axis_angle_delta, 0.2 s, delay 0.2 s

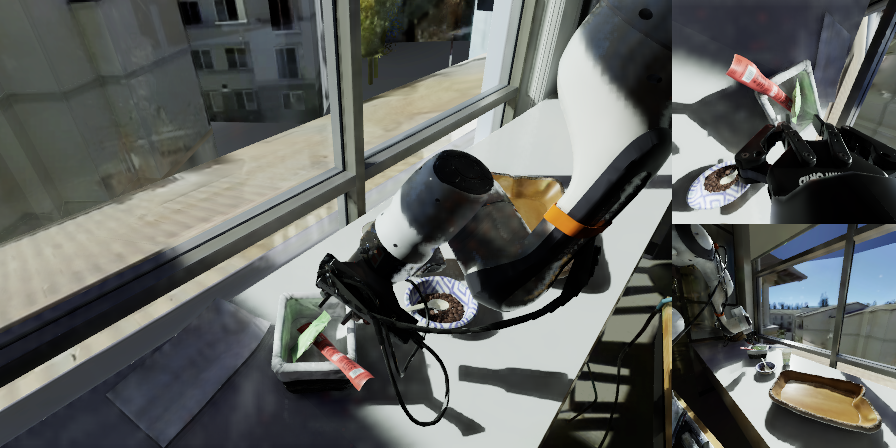R 615 197 153, 52 7 -85, 84 12 53, 45. Camera 333 566 645, 48 -67 -56, -83 -55 -7

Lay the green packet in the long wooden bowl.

position: 2.0 0.5 -3.5; rotation: -0.43 -0.20 -0.88 0.1; gripper: 4.5
